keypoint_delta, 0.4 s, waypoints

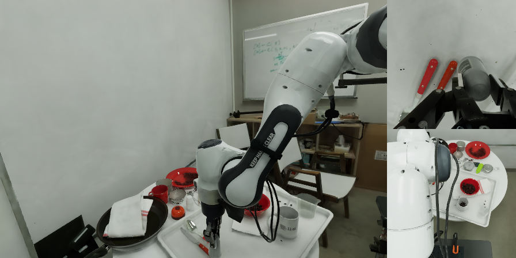R 33 518 505, 0 100 1, -40 1 -92, 33. Camera 639, -2 26 97, 100 7 0

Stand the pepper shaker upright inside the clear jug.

R502494499490500465517499526
